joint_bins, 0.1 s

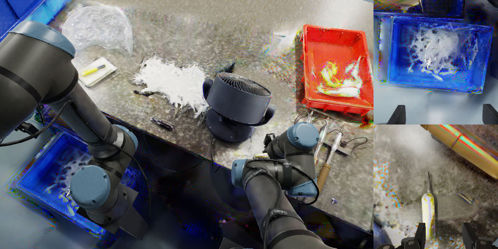R joints -65 -87 -141 -32 93 79, 395 -202 54, 13 9 -99, -81 -57 -16, 46. L joints 6 -101 -130 -38 91 91, 84 690 14, 0 0 -100, 9 -100 0, 88. Camera -69 -102 1022, 42 21 -88, 45 -89 0

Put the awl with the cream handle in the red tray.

129 125 129 129 128 129 110 128 128 128 128 128 128 254
